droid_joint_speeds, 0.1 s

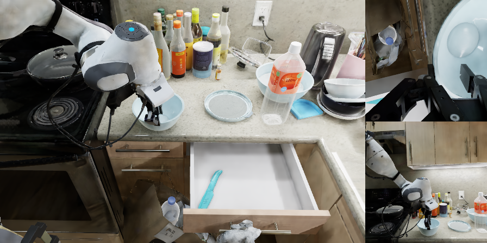R joints 52 30 -58 -129 59 149 29, 585 -77 95, 27 2 -96, 94 21 26, 40. Camera 33 -372 655, 68 26 -68, 35 -94 0

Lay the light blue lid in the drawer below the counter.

[-0.66, 0.28, 0.20, 0.49, 0.06, -0.36, -0.22, 0.55]
